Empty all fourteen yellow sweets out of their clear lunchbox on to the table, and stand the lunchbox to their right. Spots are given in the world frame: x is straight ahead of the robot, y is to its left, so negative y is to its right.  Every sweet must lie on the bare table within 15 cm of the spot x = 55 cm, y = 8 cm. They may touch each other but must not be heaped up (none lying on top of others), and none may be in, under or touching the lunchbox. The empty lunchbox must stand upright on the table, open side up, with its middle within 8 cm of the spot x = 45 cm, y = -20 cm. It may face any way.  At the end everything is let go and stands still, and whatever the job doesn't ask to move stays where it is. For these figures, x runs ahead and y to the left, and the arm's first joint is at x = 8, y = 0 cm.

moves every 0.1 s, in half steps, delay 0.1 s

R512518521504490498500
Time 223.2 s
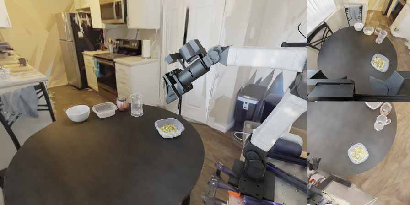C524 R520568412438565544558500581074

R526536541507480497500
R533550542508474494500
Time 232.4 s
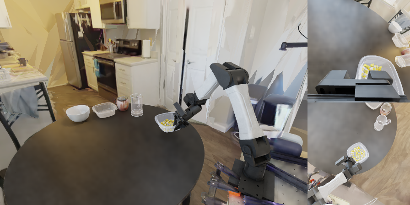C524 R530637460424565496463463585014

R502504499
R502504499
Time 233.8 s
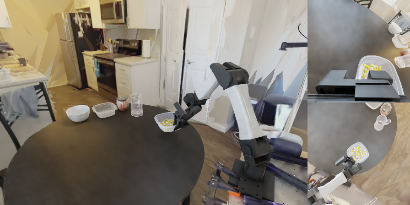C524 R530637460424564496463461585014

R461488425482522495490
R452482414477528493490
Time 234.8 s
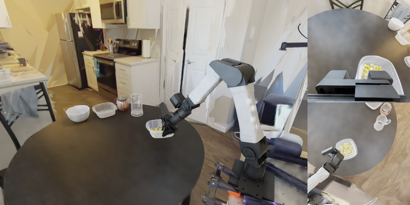C524 R511630436426567502483478596014

R456480434473540495490
R457480436472544496490
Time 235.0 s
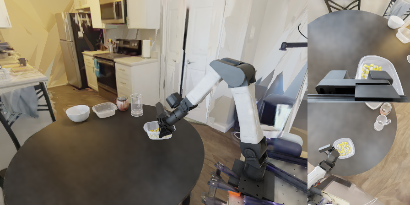C524 R507629430426568503489484598014

R466482450473542495490
R461478454472544497490
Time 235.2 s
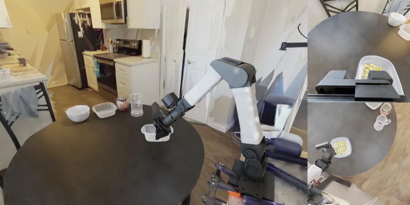C524 R503628425427569504496490599014

R454472457471546500490
R461470472478538501490
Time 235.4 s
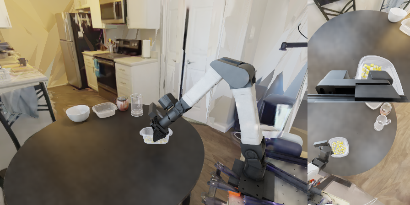C524 R500627420429570505504497600014

R453460475478540504490
R451458474474542505490
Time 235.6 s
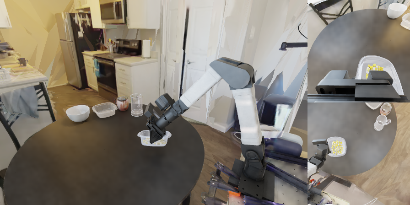C524 R497626416429570505511504599014

R444456469471546509490
R440456466467548511490
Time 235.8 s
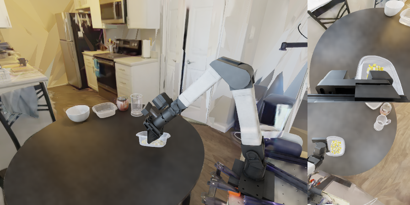C524 R493624414429570507519510598014

R445462471466550511490
R445462477465550514490
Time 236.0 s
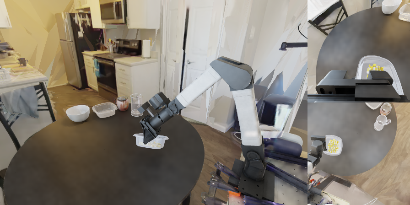C524 R490623411428569507525516595014

R450468483466550516490
R456472485465548519490
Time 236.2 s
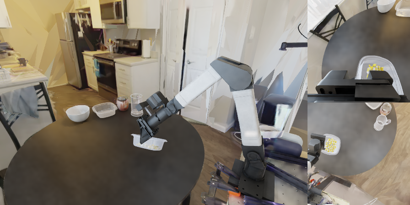C524 R486621408427568509534525591014

R465478487463544519490
R475486489460540518490
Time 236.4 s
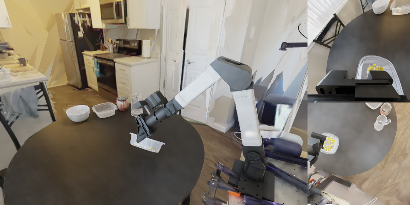C524 R483618407425565511542534584014

R493498490459532517490
R506508489457526516490
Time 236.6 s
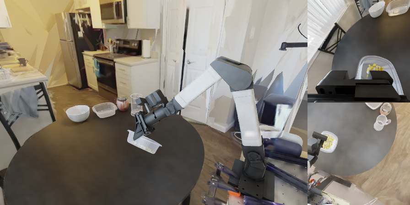C524 R479615407420558514546545576014

R517510494453516517490
R524504504450512521490
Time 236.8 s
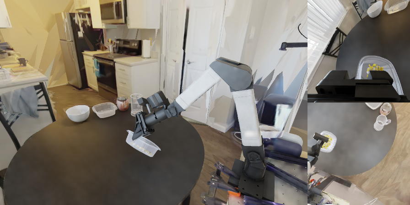C524 R478614406417555513546554570014

R532500516449508524490
R535500515447504523490
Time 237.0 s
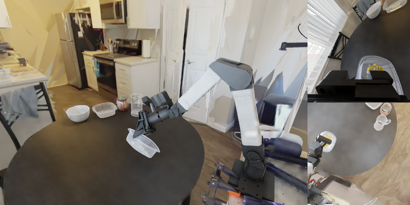C524 R479612408413548511543564563014

R534506506444498522490
R530514499443496520490
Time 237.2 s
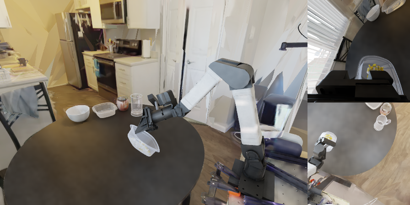C524 R481609412409540508538573557014

R525520486442494518490
R519522480443494515490
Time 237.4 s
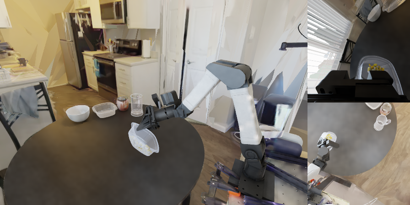C524 R482608414406535505532579552014

R506522464445496514490
R493522452448496511490
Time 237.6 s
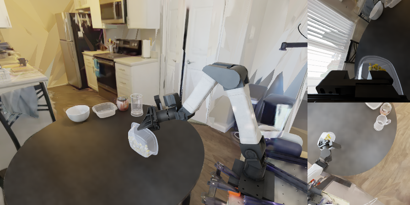C524 R482607414403526500523587543014

R477524436451498507490
R463528425455500503490
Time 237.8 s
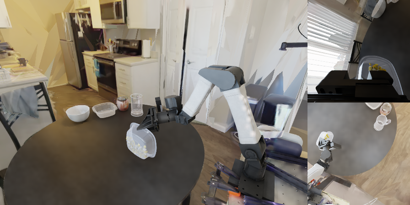C524 R482606412402519497517592537014

R466530432462500498490
R464532437464502494490
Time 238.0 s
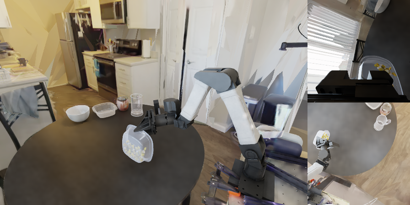C524 R478606405401514493512594531014

R460530446470508496490
R460530452472510497490
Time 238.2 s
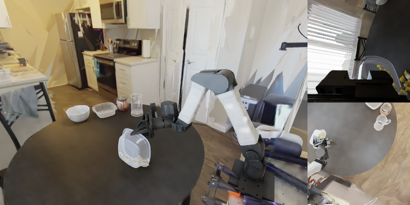C524 R475606400401513490510596526014

R459530449472508497490
R461528459472510497490
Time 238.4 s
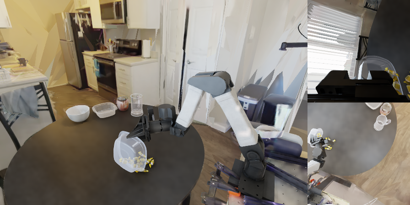C524 R472606395401510489508597522014

R461524467475510498490
R469520481479510497490
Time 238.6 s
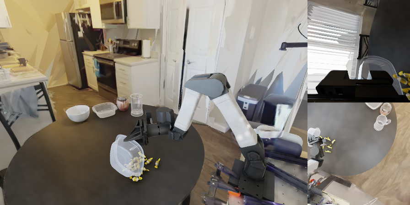C524 R470607391401509489507598519014

R474508492478510501490
R476498496478510504490
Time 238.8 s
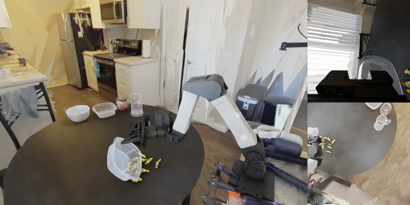C524 R467608388401508489506599515014

R482484499474508505490
R487474501474506505490
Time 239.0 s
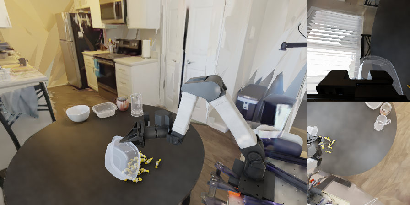C524 R466605388401504490503599512014

R491484504478506501490
R492492506484506499490
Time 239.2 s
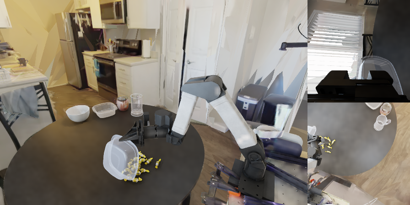C524 R466604387401502490501600509014

R491496504488504499490
R491498504491504500490
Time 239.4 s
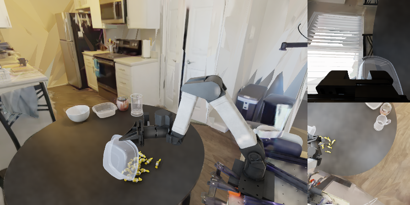C524 R466603387401502490502600505014

R491498504491504500490
R492498506493504499490
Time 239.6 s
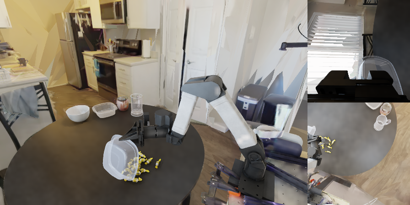C524 R466603387401502490502600504014

R493500503493504499490
R495502503
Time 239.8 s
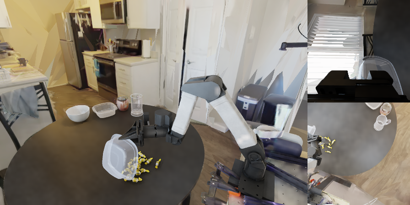C524 R465602388400501491501600503014

R497504499
R497506499
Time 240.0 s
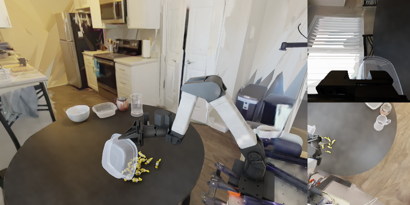C524 R465602388400501492501600502014

R499506498
R500506500
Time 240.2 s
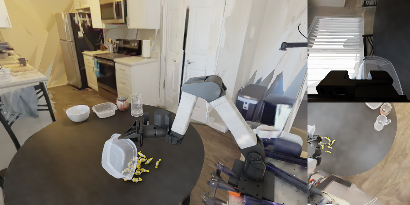C524 R465602388400501492501600501014

R502508499
R502508499
R502508499
R502508499
R502506499
R502504499
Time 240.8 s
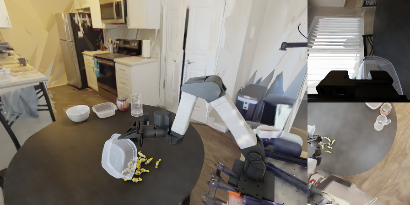C524 R465602388400501492501600501014

R500504500
hold
R497486495513500490490
